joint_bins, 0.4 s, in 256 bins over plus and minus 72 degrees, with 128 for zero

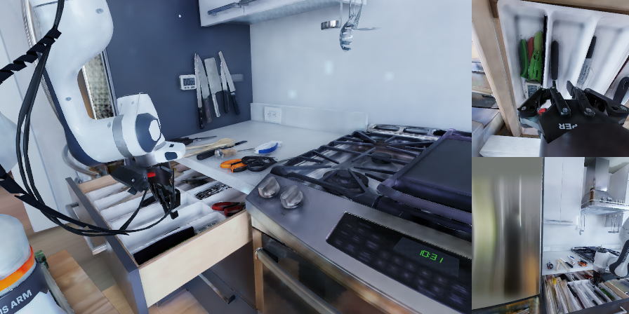R joints -33 3 46 -161 -35 170 46, 368 116 -77, 12 -4 -99, 1 100 -4, 33. Camera 50 -499 318, 66 67 -34, 70 -71 -6

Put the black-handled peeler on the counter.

135 137 117 134 72 127 163 94
